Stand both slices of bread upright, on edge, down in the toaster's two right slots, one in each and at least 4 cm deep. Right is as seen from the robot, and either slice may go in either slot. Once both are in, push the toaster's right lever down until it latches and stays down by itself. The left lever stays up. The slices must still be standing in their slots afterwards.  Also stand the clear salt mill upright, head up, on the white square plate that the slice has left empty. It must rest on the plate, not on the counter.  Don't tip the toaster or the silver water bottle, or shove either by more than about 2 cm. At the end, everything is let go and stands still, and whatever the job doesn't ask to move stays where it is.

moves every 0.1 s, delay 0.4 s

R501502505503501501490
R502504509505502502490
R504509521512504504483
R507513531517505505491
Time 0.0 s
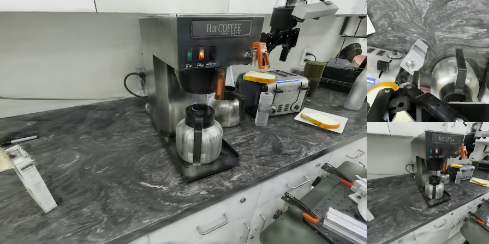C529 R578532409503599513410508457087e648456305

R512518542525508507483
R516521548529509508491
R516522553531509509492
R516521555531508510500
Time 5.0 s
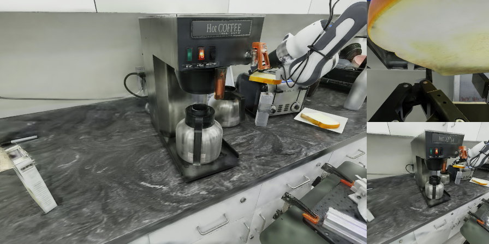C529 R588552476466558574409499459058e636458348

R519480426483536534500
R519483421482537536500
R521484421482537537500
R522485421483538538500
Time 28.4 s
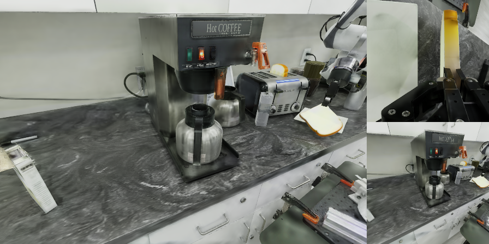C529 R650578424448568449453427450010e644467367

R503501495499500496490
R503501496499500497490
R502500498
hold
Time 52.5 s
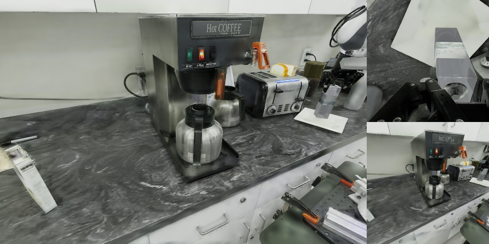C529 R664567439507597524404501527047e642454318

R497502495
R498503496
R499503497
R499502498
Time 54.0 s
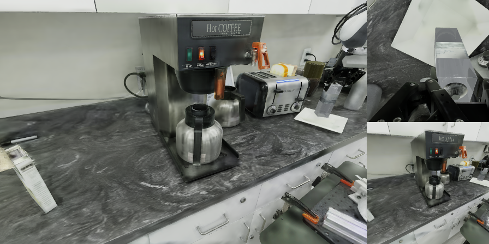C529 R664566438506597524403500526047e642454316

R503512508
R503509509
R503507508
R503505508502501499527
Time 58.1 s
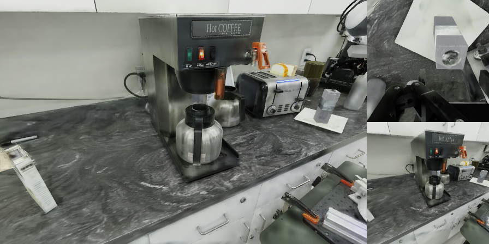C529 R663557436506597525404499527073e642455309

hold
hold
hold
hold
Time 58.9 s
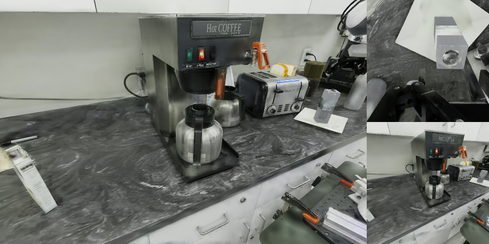C529 R664556436506597525404499527073e642455308

hold
hold
hold
hold
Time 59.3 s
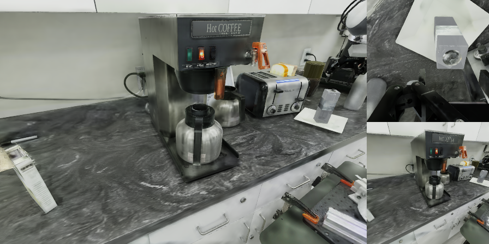C529 R664556436506597525404499527073e642455308

hold
hold
hold
hold
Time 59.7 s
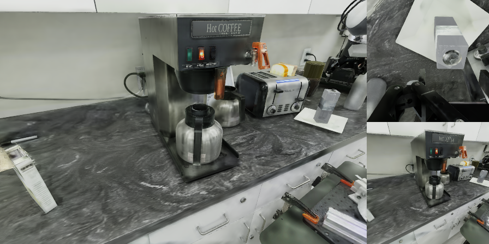C529 R664556436506597525404499527073e642455308

done
